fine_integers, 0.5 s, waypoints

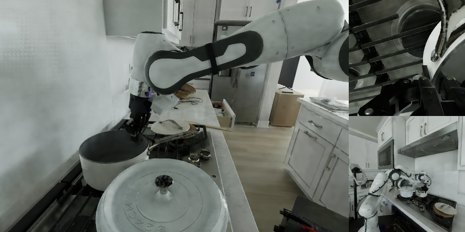R 676 267 130, 19 7 -98, -34 94 0, 7. Camera 214 589 425, 62 -70 -36, -74 -67 4
67619,26714,12972,-5066,28978,516,687

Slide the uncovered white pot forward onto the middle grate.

65113,19051,14472,-4997,28905,463,0
